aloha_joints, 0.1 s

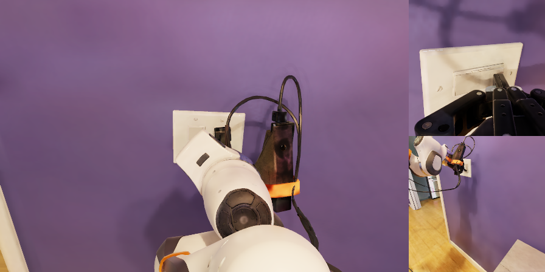R joints 19 -7 -10 -144 -14 200 -81, 629 138 391, 84 23 -50, -48 -14 -87, 0. Camera -116 22 1107, 73 14 -67, 20 -98 0
[0.324, -0.122, -0.171, -2.509, -0.246, 3.487, -1.420, 0.00]

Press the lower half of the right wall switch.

[0.334, -0.093, -0.184, -2.482, -0.268, 3.489, -1.400, 0.00]
